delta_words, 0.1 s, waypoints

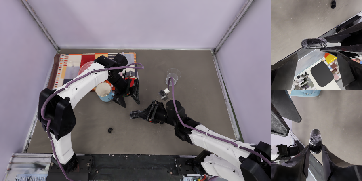R 22 681 209, -76 44 47, 54 84 9, 25. L -24 651 257, 52 81 -27, 83 -55 -3, 81. Camera 801, 0 89 45, 100 0 0

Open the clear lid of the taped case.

R left 6 up 12 away 8 tipaway 1 cw 1 tipleft 1 close 15 L down 8 near 4 tipnear 1 open 1
